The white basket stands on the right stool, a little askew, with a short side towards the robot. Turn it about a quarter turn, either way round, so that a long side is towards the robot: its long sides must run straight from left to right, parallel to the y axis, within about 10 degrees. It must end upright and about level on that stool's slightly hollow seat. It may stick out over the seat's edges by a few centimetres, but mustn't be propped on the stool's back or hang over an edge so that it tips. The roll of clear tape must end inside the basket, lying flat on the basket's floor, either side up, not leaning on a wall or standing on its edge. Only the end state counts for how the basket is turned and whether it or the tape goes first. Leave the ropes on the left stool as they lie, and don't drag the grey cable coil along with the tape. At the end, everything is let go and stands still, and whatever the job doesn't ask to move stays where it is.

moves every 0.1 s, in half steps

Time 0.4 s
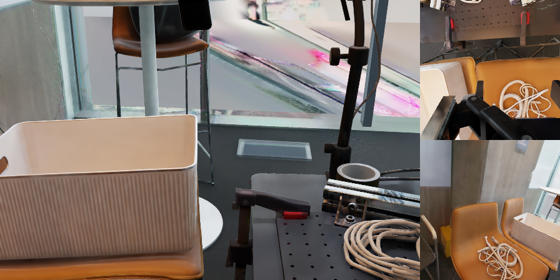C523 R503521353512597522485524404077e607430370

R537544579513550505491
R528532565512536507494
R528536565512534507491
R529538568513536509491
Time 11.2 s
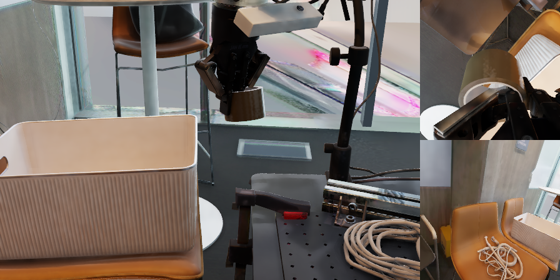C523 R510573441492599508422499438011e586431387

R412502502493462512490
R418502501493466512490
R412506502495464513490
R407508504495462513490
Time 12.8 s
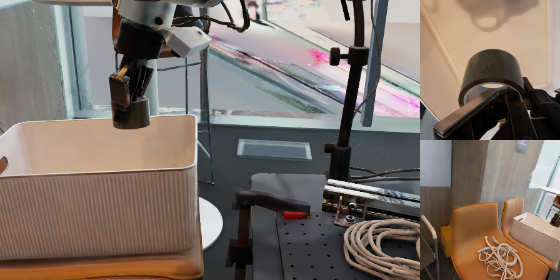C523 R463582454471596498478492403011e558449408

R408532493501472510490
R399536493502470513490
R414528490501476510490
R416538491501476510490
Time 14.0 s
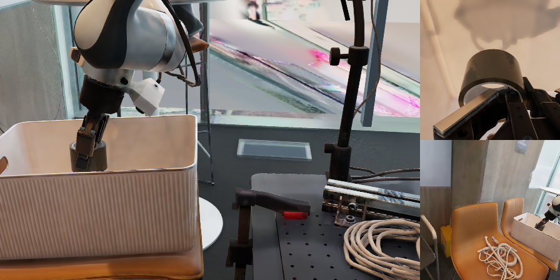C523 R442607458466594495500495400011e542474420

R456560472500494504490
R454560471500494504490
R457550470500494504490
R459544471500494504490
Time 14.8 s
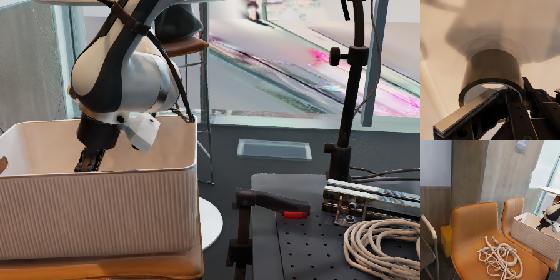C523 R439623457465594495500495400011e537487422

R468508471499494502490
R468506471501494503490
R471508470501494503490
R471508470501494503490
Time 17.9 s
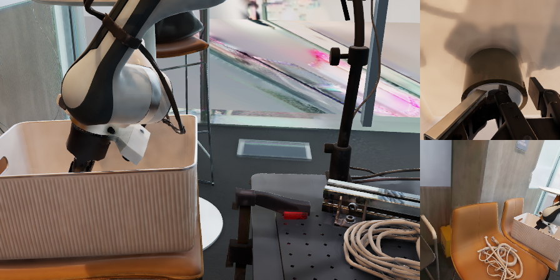C523 R435626453464593494503495400031e535491421

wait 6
R500482500500500500507
R499466502500500500507
R501434503501500494516
R504408500502500488511
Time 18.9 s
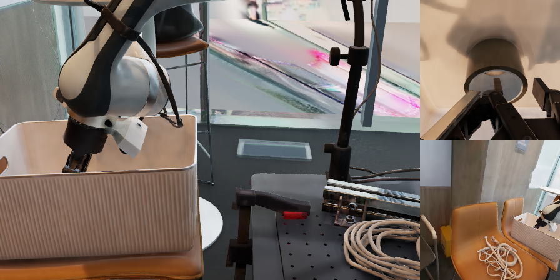C523 R433622454464593494504494400046e535488420

R513384493504502475508
R519370485507504463500
R529366468510504457500
R533368456514504458500
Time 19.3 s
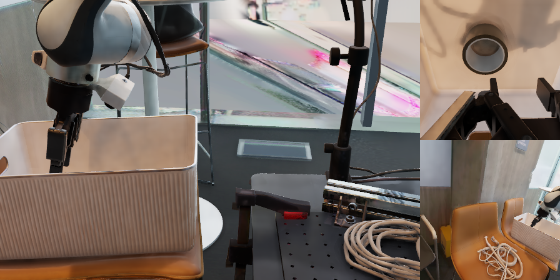C523 R433603451479597493504494400050e536476412

R541386441513504464500
R552402430513506468500
R559434425512506474500
R563456427511506481500
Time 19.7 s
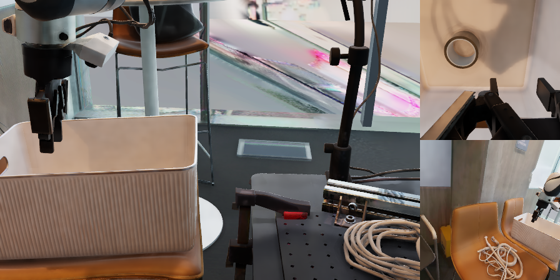C523 R436588440491599495504496400050e537466402

R560472437510506485500
R552484460510504490500
R548490471509504491500
R543494476508504493500
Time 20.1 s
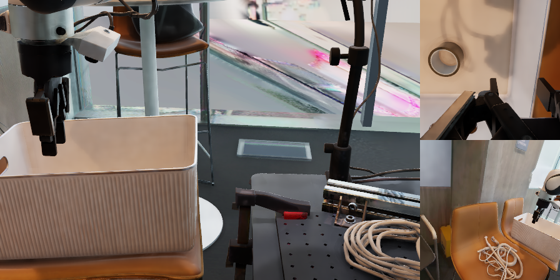C523 R441585429496600496504496400050e540460397

R537498477509506496500
R532498479509506496500
R528498481509504496500
R523498487510504499500
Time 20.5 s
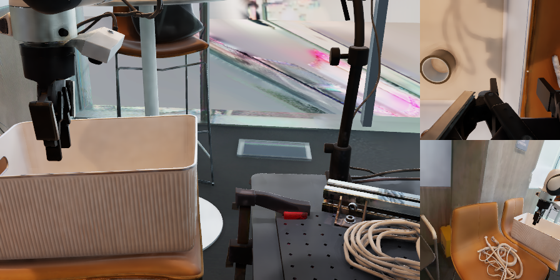C523 R444584424498600496503496400050e542458395

R521498491510504499500
R520498493509504500500
R517498493509504500500
R514498496511504501500
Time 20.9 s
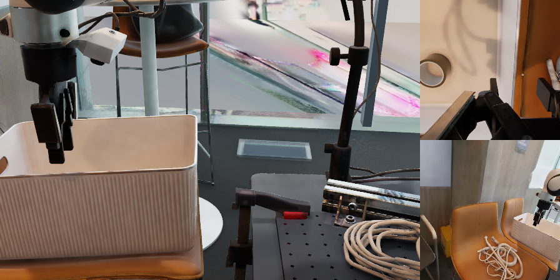C523 R446584422499600496503496400050e542456394

R512498500511504501500
R509500505511504501500
R507500508510504503500
R505500512510504503500
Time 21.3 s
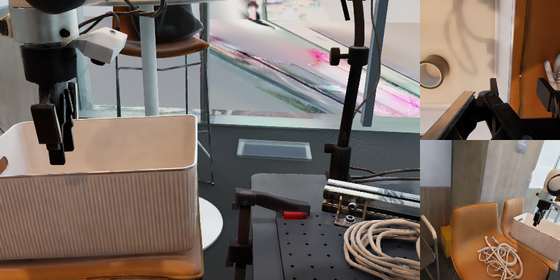C523 R446584421500600496503496400050e543456393

R505500512510504503500
R504500509508504502500
R504500505
hold
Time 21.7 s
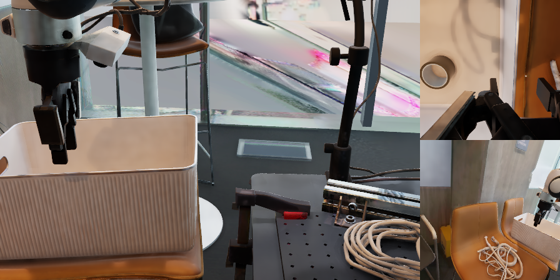C523 R447584422499600500502500400050e543455393

hold
hold
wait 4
R497532496
R497562494
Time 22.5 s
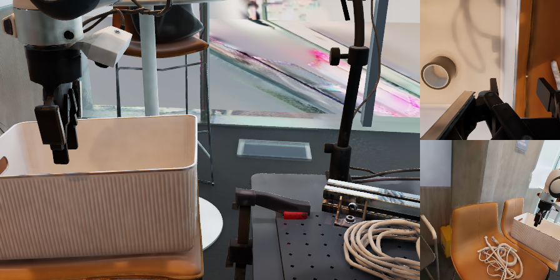C523 R447584422498600500501500400050e544455392

R495570493
R491584495
R490588497
R487572500500500500492
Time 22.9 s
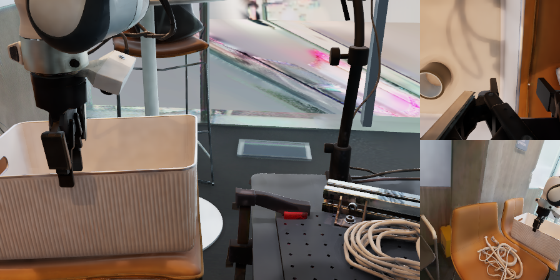C523 R449595421499600501502501400049e540459393

R487556500500500500492
R484534500500500500460
R481520501499500502460
R479512500499500502462
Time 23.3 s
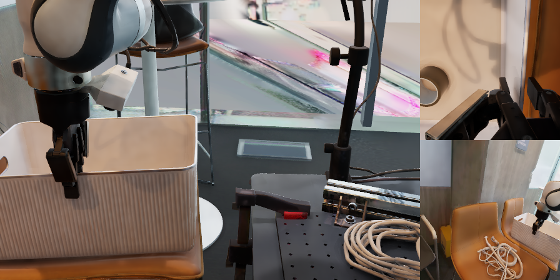C523 R449599421499600501502501400024e538461393

R481510501497500501471
R483512502498500499481
R484512500498500499491
R484512500498500499495
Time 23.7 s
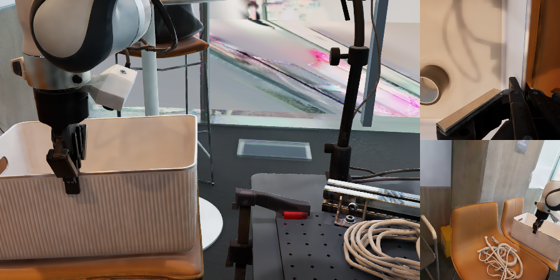C523 R449599421499600501502501400005e538461393

R484512500498500499495
R484512500497500501495
R484512500
R486512501
R486512501
R484512500
R484494500
R484476500
R501462503497492501495
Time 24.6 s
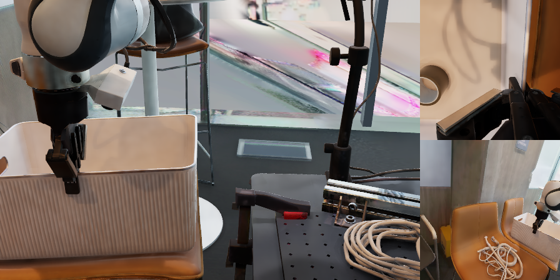C523 R448599421499600501502501400005e538461394

R516450504497484501495
R544444511497468501495
R571442516497454501495
R595446522497446501495
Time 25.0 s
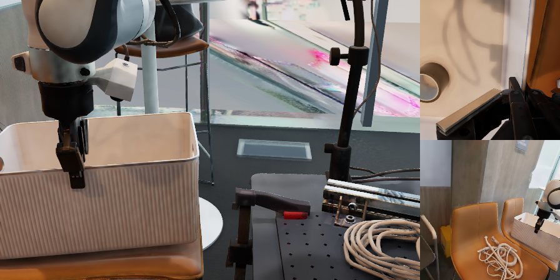C523 R452597423499600500515500401005e541459395

R606450526499442502495
R606454526499440502495
R602458526500440504495
R595460531500440504495
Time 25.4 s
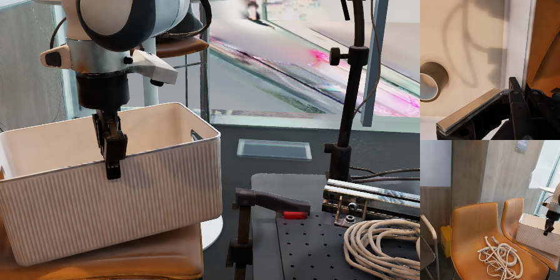C523 R465595427501600498540497408005e547453399

R587462541501438507495
R579464552501438507495
R573466558501438507495
R565468560501438507495
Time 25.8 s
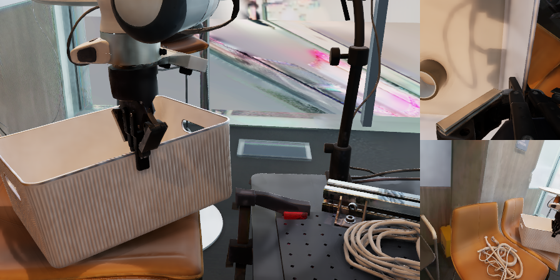C523 R475595434501600496564496423005e553450403

R560468562502438508495
R552470563502438508495
R546470562501438507495
R540470565501440507495
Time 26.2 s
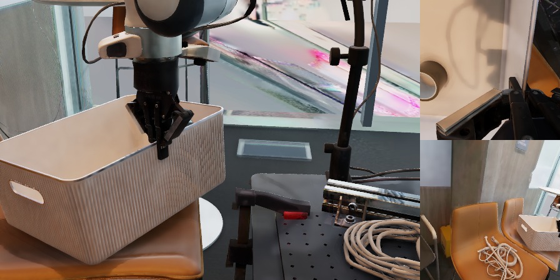C523 R482595444501600496583497444005e557449408

R534470567502440505495
R525470571502440505495
R515470569502442505495
R504472552500456504495
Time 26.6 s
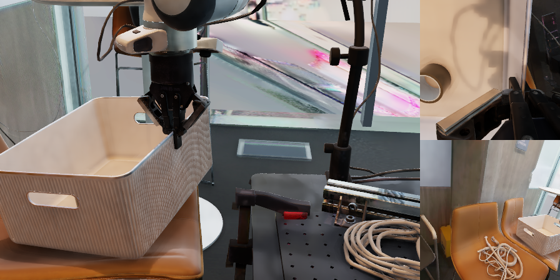C523 R487594454500600496595498469005e560450412

R495472547500462504495
R492474544500464504495
R491474534500472504495
R491478529501478503495
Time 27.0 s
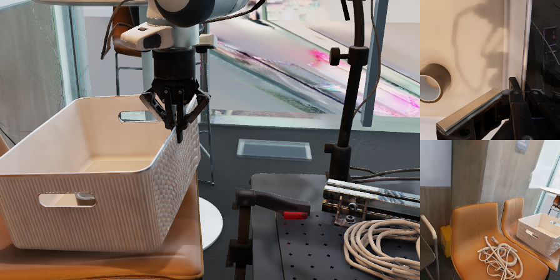C523 R487594460500600496599499483005e561451415

R493482526499482502495
R492490519499486502495
R492492514499490502495
R493494510501492503495
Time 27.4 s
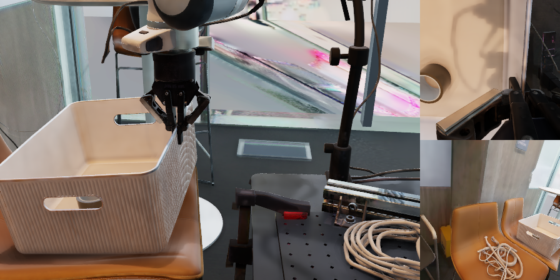C523 R487596461501600495599499487005e561453417

R492494507501492503495
R492498507501494503495
R493504505501494503495
R493506505501494503495
R493506505500494504495
R493506505500494504495
R493506505500494504495
R493506505500494504495
R493506505500494504495
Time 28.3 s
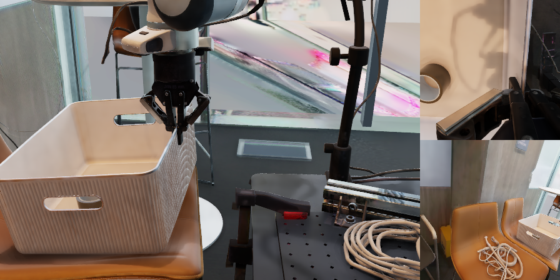C523 R487596462501600496599499488005e561453417

R493504505500494504495
R493504505
R494504503
R494502503
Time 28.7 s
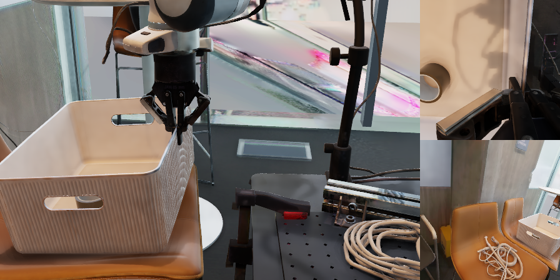C523 R486597462499600495600500490005e561453418

R495502502
R496500500
hold
hold
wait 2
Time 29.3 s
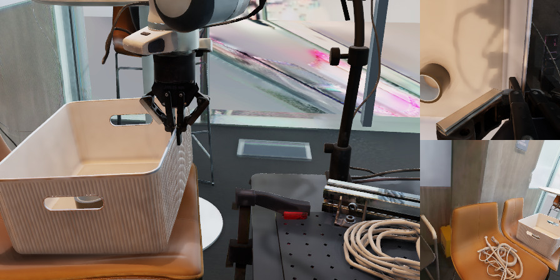C523 R486597462499600495600500491005e561453418

R498500499500502500520
R498500499500502500520
R499500497501502498519
R510500494498502495509
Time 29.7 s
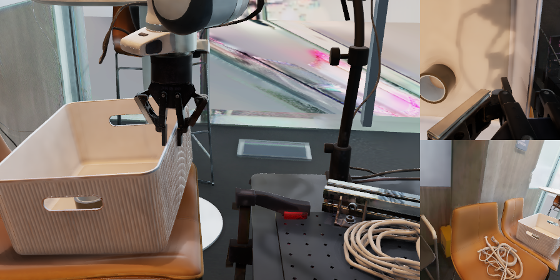C523 R484597463497600496600503491025e560454419

R515496494498502495500
R516494495
R516492495
R516492495
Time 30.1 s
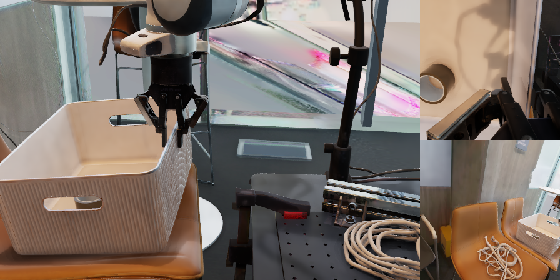C523 R484598463498600496600502491025e560454419

R514492496
R511490497
R507490499
R506474501501500498508
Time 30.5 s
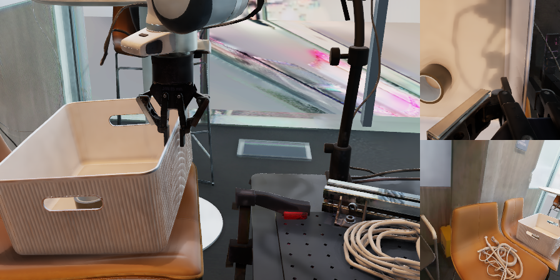C523 R485597462499600495600500490026e561454418

R504460500501500498508
R504432497500500500523
R505408496502500501517
R507386490499500502531
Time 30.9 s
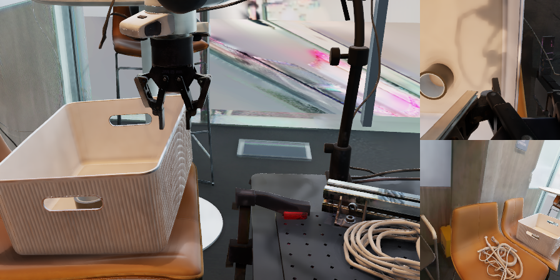C523 R486588464501600497600499490050e564449415

R512374486498500504522
R517368482496500503532
R521370482495498504522
R518412485495498504514
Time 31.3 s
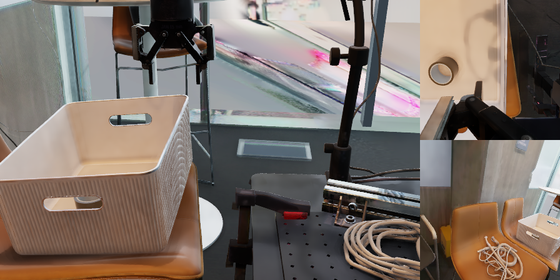C523 R487568464501600498599499489083e570442407

R512454486495496504505
R508490486495496504500
R503510486494496503500
R501514489493496505500
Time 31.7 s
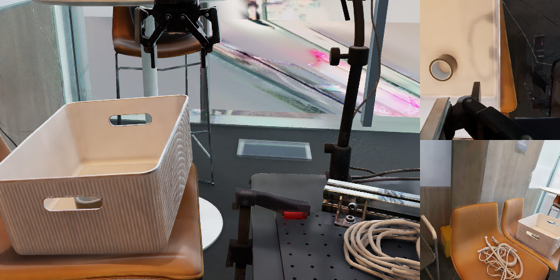C523 R489563463502600498599498489085e573439403

R498512492493496505500
R495508497495498504500
R493506501
R493504501
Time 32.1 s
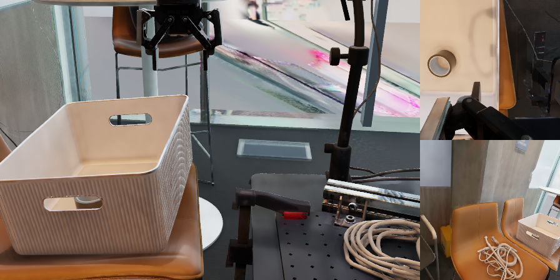C523 R489564462501600496599499490085e574439404

R493504501
R494504503
R494504503
R495504504
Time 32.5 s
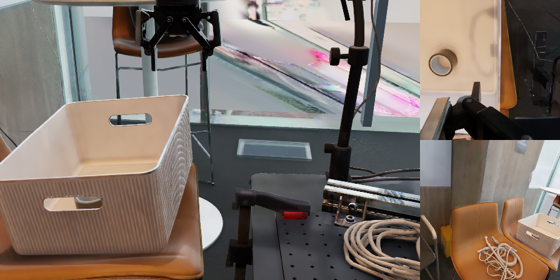C523 R489564462500600495599500490085e574439404

R496502503
hold
hold
hold
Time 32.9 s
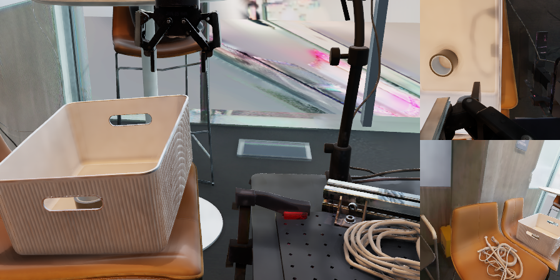C523 R488564462500600496599500490085e573439404

hold
hold
hold
hold
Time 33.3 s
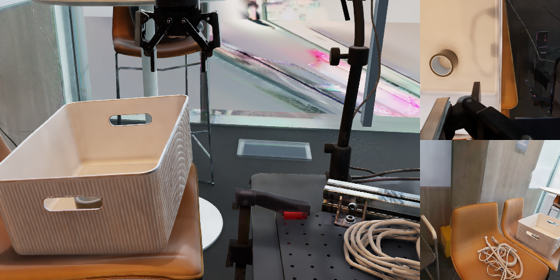C523 R488564462500600496599500490085e573439404

hold
hold
hold
hold
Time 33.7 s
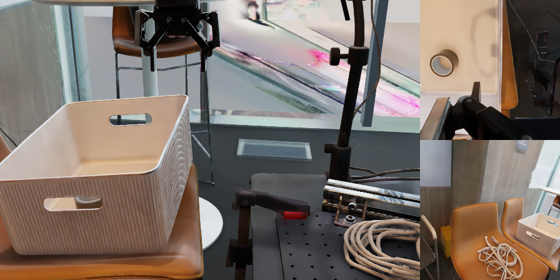C523 R488564462499600496599500490085e573439404

hold
hold
hold
hold
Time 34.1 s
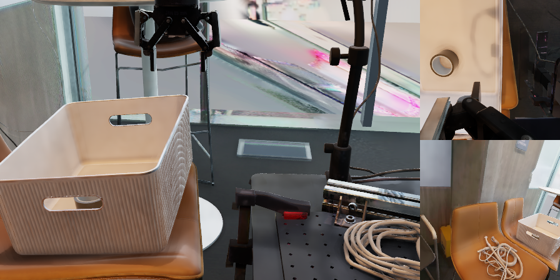C523 R488564462499600496599500490085e573439404

done
